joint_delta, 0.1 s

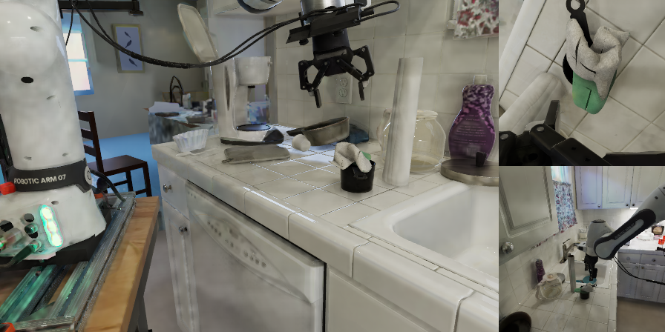R joints 18 0 -11 -133 -3 145 -47, 561 65 194, 21 -1 -98, -82 54 -18, 88. Camera 264 -629 282, 13 95 -28, 99 -15 -4

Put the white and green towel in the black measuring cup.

done
